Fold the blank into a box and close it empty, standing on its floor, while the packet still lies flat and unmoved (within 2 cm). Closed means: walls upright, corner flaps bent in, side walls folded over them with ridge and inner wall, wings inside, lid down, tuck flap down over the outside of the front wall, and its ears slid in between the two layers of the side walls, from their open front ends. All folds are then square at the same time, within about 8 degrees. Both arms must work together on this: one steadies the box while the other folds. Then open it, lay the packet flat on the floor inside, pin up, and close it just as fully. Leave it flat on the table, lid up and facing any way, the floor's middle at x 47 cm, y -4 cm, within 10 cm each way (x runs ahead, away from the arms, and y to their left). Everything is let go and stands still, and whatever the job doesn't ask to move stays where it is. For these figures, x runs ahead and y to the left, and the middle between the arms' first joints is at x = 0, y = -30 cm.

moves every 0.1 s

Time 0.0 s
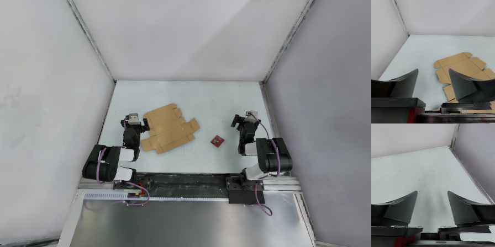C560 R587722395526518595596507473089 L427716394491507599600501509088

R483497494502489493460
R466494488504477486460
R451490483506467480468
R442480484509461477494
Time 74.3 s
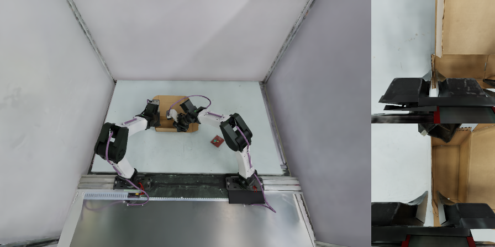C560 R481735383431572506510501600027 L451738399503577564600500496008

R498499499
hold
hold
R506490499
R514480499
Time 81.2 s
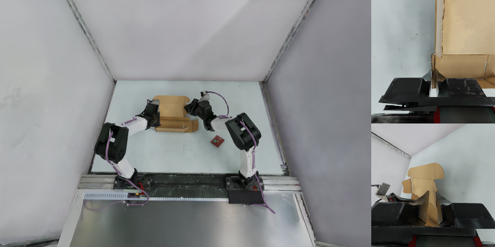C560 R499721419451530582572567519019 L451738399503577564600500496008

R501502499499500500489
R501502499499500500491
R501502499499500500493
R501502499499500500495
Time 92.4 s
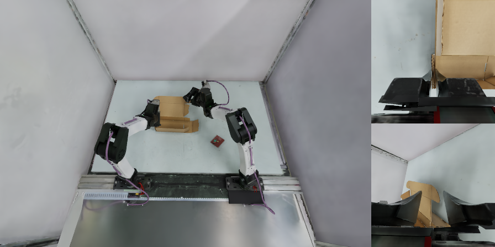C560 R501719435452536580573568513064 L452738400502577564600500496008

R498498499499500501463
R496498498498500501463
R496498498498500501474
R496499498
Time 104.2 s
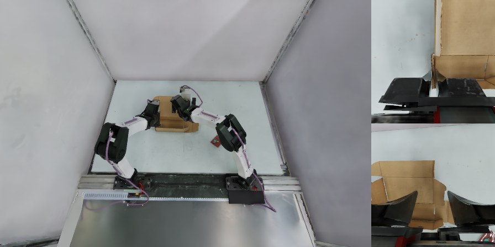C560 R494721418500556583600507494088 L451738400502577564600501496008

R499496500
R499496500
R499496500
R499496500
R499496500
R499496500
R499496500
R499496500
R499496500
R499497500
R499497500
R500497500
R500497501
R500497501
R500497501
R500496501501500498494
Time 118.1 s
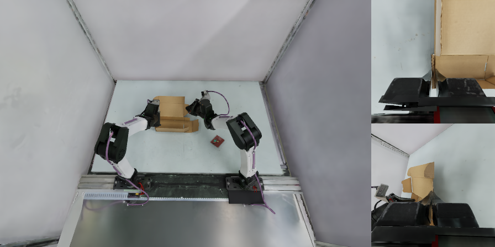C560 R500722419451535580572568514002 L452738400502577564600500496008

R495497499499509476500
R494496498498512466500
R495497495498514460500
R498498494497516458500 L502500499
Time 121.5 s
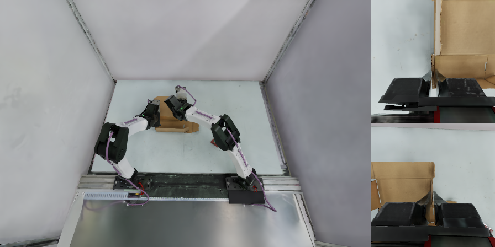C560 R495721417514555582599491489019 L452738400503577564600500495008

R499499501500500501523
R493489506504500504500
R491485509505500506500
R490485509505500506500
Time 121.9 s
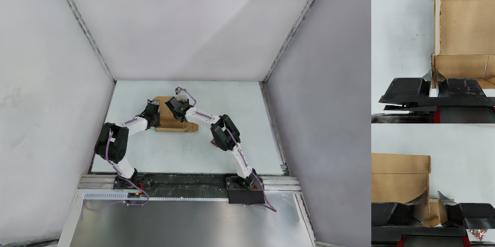C560 R496723416515557581599489489031 L451738400502577564600501496008

R491486508505500505500
R492487507504500505500
R495492505503500503500
R498496502
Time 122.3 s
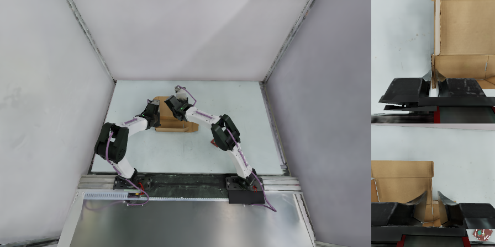C560 R494720418513554583599493489031 L451738400502577564600501496008

R499498500
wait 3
R501487496
R501474493
R501463489
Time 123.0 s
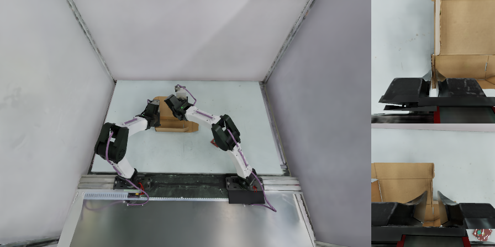C560 R494717418512554583599494489031 L451738400502577564600501496008

R502456486
R504469486495500500500
R506488487490499500500
R508506489485499500500
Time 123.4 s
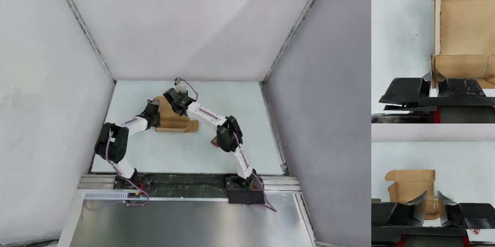C560 R492704416509554584600498491031 L451738399502577564600501496008

R509518489482498499500
R519522492480498503500
R529528495479499507500
R537534495477499509500
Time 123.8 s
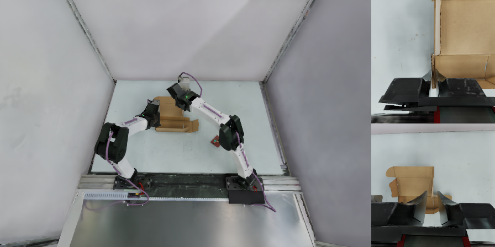C560 R494703416504563578600502493031 L451738399502577564600501496008

R540529492478499512500
R526530491480498513479
R512534490482497512479
R500539491484496510485
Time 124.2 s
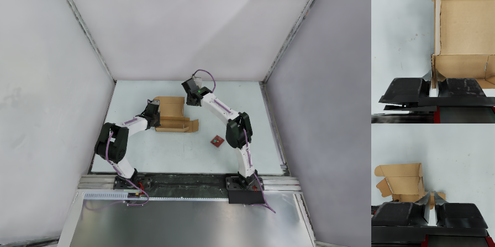C560 R507710418497576565599513491010 L451738399502577564600501496008

R496543491487497506490
R494543492489497503491
R495543493491498501500
R497543495492499500500
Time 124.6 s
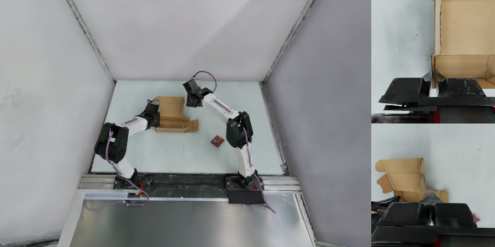C560 R505713416490578561598518494000 L451738399502577564600501496008

R499545495491500499500
R500545495491500498500
R501544496491501498500
R502544495492501498500
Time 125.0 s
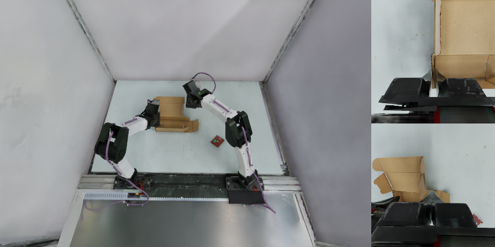C560 R504716416489579560598519494000 L451738399502577564600501496008

R503543495492501498500
R503541494492501497500
R503537495493501497500
R504535495493501497500
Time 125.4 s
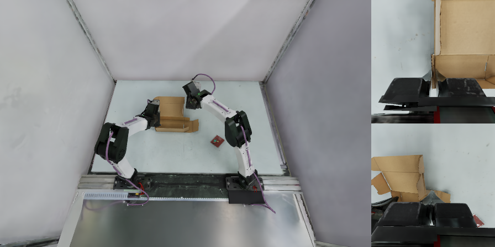C560 R504718416489580559598519494000 L451738399502577564600501496008

R504534495493501497500
R504534495493501497500
R504534494493501497500
R504532494493501497500
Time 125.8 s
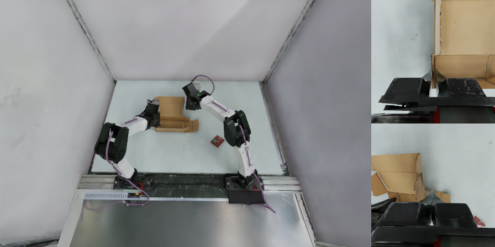C560 R504723416490582557598517493000 L451738399502577564600501496008

R503522495495501498500
R501507499
R501497501
R501494501
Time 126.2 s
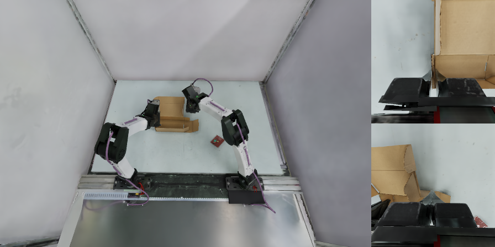C560 R505729415492584554599515492000 L451738399502577564600501496008

R501494501
R500494501
R499494500
R500494500
R500495500
R499495500
R499495500
R499495500
R500495500
R500495500
R500495500
R500495500
R500496500
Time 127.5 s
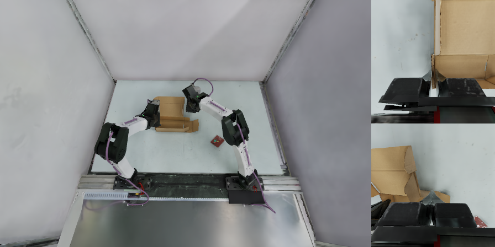C560 R505728415491584554598515492000 L451738399502577564600501496008

R500497500
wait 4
R497516499497500499500
R494531498495499498500
R491545498493499496500
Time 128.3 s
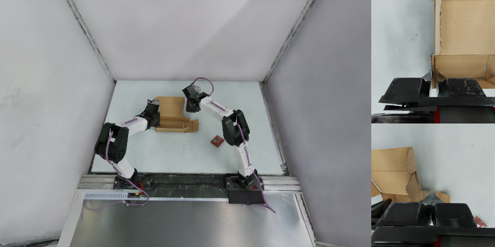C560 R505728415491584554598516492000 L451738399502577564600501496008

R493544498494500496500
R493539497494500497500
R491526494497500498500
R490516486
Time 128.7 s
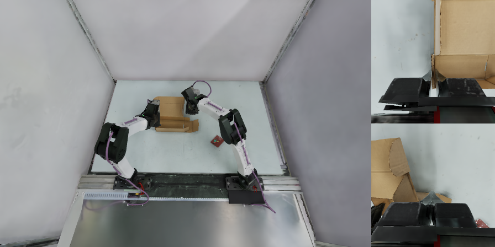C560 R504735414493586551599513491000 L451738399502577564600501496008

R490516477
R490515471503500498500
R489505472510502499500
R483494481516503501500
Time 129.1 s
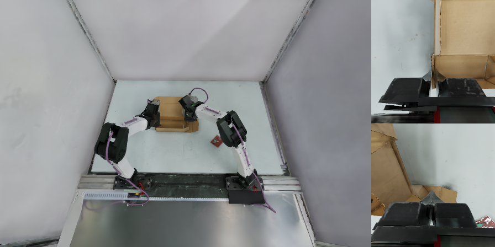C560 R503741404496587550599510492000 L451738399502577564600501496008

R478489490519504502500
R481490500516504502500
R490497504511504501500
R511499498501503500500
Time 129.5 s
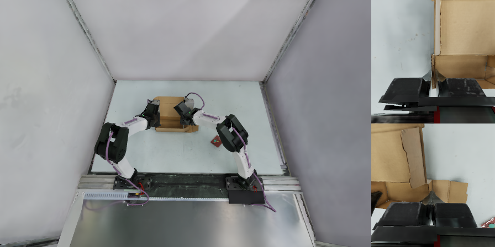C560 R497737400494580560599513493000 L451738399502577564600501496008

R527499488494502500500
R526498487493501500500
R528497479492500500500
R526501471491499500500
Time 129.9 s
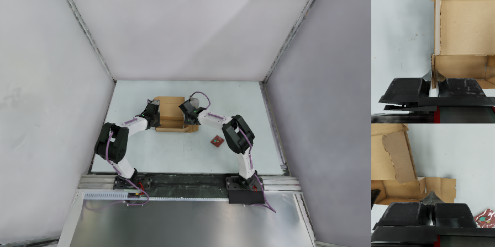C560 R503735399494581558599514491000 L451738399502577564600501496008

R527508461489497498500
R517510456491498498500
R505510455494499499500
R499511460496499499500
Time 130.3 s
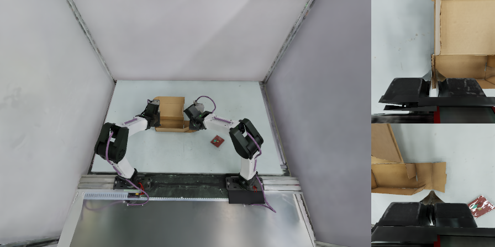C560 R510735386493585552599513491000 L451738399502577564600501496008

R481511470497499499500
R468510483
R473509497
R481511507499502497500
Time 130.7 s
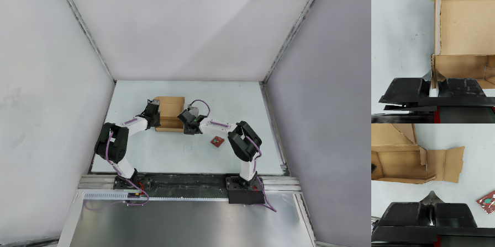C560 R500734380489585551598517494000 L451738399502577564600501496008

R496516518498503495500
R503517523498503494500
R505516524498503495500
R505516522498502495500
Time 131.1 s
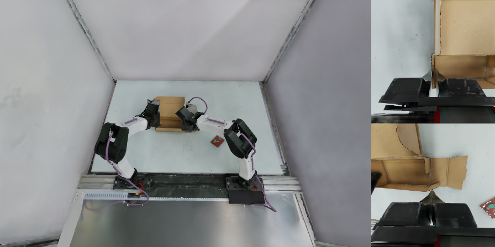C560 R498734385490585552598517492000 L451738399502577564600501496008

R503515518498500495500
R500516515497499495500
R501517510497498495500
R500517506497498495500
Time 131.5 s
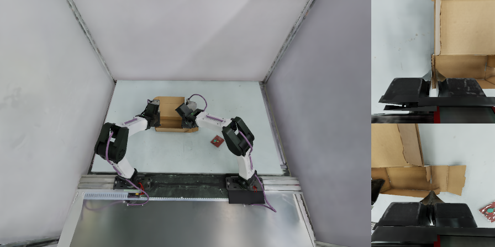C560 R498734390491585553598517490000 L451738399502577564600501496008

R498517504497498495500
R495517505497498495500
R494517506497499495500
R495518504496499495500
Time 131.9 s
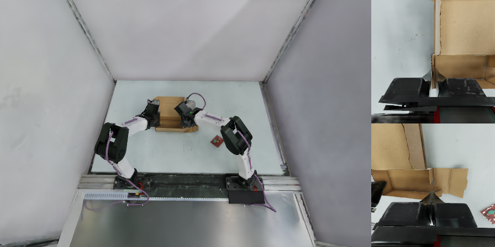C560 R496734392491584553598517491000 L451738399502577564600501496008

R498518502496499495500
R500518501496499495500
R501518500497499496500
R501518499497499496500
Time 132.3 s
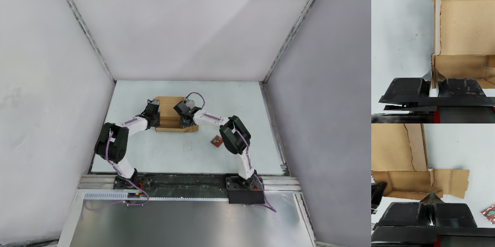C560 R496734393491585552598516491000 L451738399502577564600501496008

R501518499497499496500
R501518499497499496500
R501518499497499496500
R501516499497499496500
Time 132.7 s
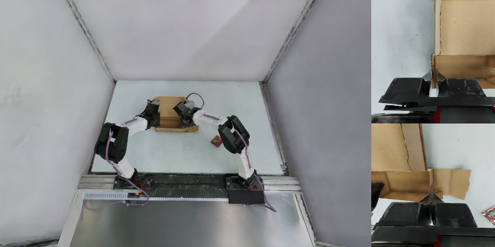C560 R496737393493586551599514491000 L451738399502577564600501496008

R500510499498499497500
hold
R499497501
R500497501
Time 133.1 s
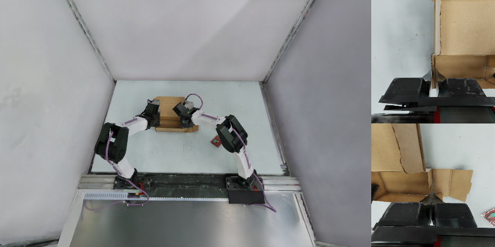C560 R496739393494587550599512491000 L451738399502577564600501496008

R501498501
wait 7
R513493503
R527487505
R530485505
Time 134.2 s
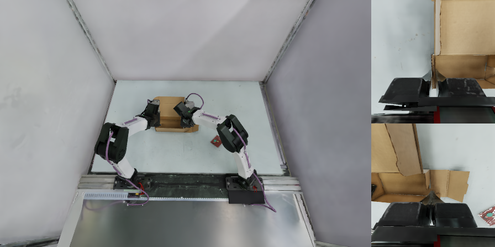C560 R499738394495587549599510491000 L451738399502577564600501496008

R532479504500500509540
R527476503500498518540
R524476500499497525536
R520473504499497529507
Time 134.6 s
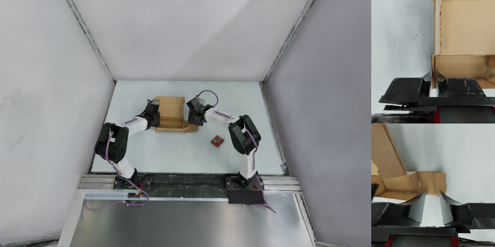C560 R511733395486587548597522488042 L451738399502577564600501496008

R515471506500496532500
R512472504501494533500
R506480500501493532527 L500498502495500500500
R501487498502493530527 L500497504490500500500
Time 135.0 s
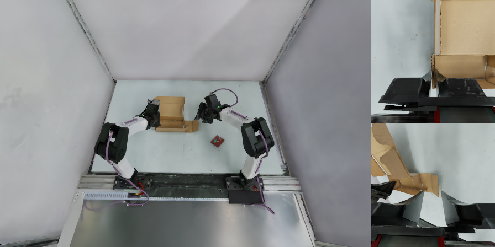C560 R520728398465581547587546485061 L452738399502577563600501495008

R496491497502493529519 L500495506485500500500
R495492496503493529500 L501496507482500501500
R497489497503494530500 L498502501484500501500
R498486499504495531500 L497507494487500502500
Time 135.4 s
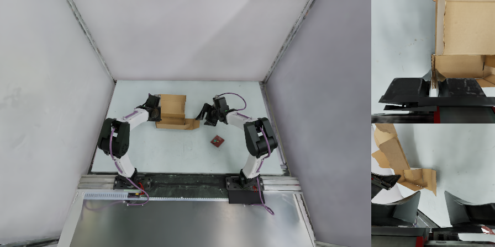C560 R522731397447572545575564486071 L453735403503583556600499495008

R495490495504495524500 L496508490491500502500
R492494491505495517500 L497506494494500501500
R490499487504495511500 L498504498496499501500
R492502486503496508500 L499503499497499501500
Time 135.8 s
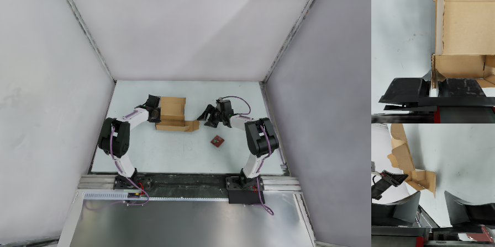C560 R523731396438564546567574488071 L452737401503586551600500495008

R493501488502497507500 L499503500
R493501489502497506500 L499501501
R493501489502497506500
R493502488502497505500
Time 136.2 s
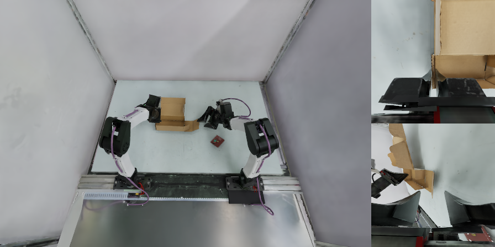C560 R523733395437562546566575489071 L452737401502587550600500495008

R493504487501497505500
R493502488501497504500
R493499490501497504500
R494498492501497504500
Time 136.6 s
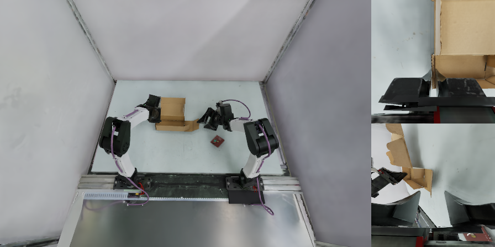C560 R522734394437562547565575490071 L452737401502587550600500495008

R494498492501497504500
R494498492500497504500
R495499491500497504500
R495498492500498504500
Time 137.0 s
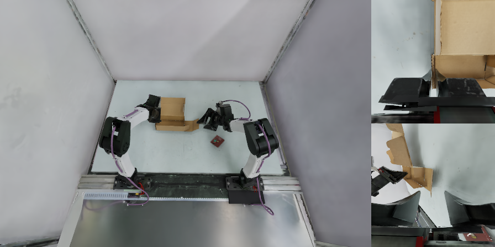C560 R522734393436561546565576490071 L452737401502587550600500495008

R496497495500498503500
R497496498
R498495501
R499496501
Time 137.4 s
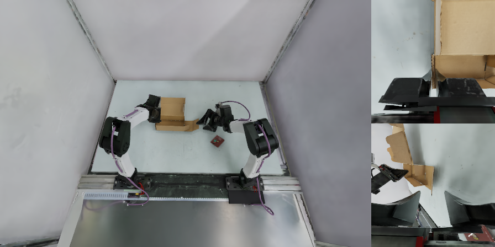C560 R521735391433559545563577491071 L452737401502587550600500495008

R500497501
R500498501
R500498501
hold
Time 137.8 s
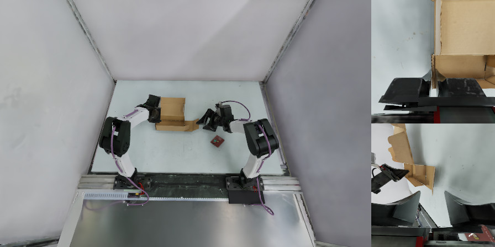C560 R521734392433559545562578491071 L452737401502587550600500495008

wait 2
R498495487
R495490474
R493486461
R496491469
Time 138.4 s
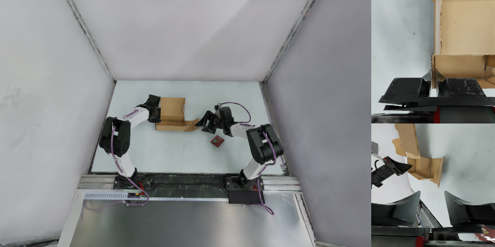C560 R518728384431556545561579495071 L452737401502587550600500495008

R486500481498503498500
R476509489496504497500
R469514490495504496500
R464514496496504497500
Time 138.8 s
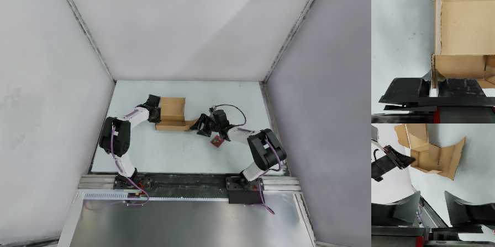C560 R510726378430557543561579496071 L452737401502587550600500495008

R463513507497506497500
R460512514498507498500
R472508516500507498500
R481506516501506499500
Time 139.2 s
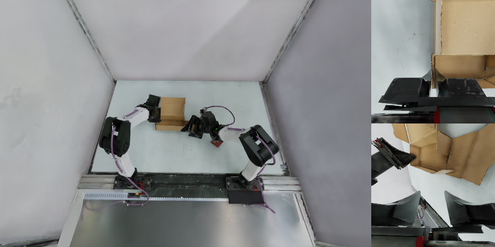C560 R497728376430559541562578494071 L452737401502587550600500495008

R489506517501506499500
R492507523501505499500
R495508526500504498500
R498508532500503498500
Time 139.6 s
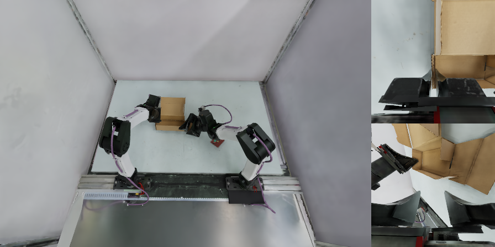C560 R494727380431558543562579494071 L452737401502587550600500495008

R502509535500503498500
R505511531499503497500
R505515525498502497500
R501516519498501496500
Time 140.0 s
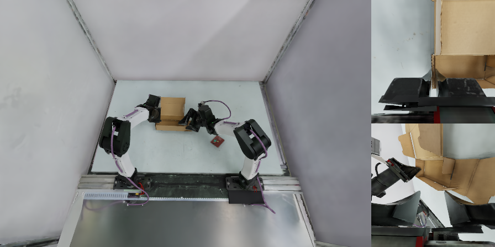C560 R493726388432557546561579493071 L452737401502587550600500495008

R499515516498500497500
R498515514498500497500
R498514512499500497500
R497514511499501497500
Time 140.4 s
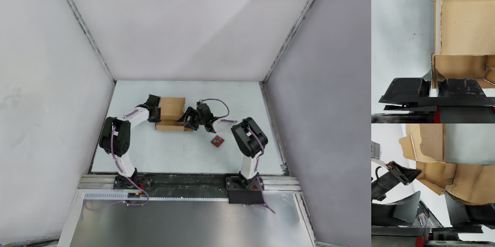C560 R491727391431557545561579493071 L452737401502587550600500495008

R496514511499501497500
R496514510498501496500
R498514511498501496500
R499515509498501496500
